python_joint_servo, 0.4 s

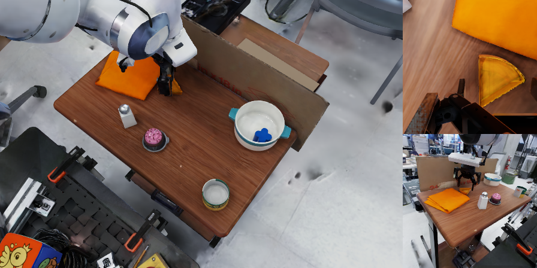R joints 16 44 -7 -98 8 140 60, 659 106 27, 0 0 -100, 83 56 -1, 80. Camera 300 -309 792, 34 28 -90, 65 -76 0
arm.servo_j([0.275, 0.764, -0.129, -1.710, 0.135, 2.450, 1.049])
arm.gripper.move(0.080)

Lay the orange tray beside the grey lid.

arm.servo_j([0.270, 0.798, -0.124, -1.684, 0.139, 2.462, 1.047])
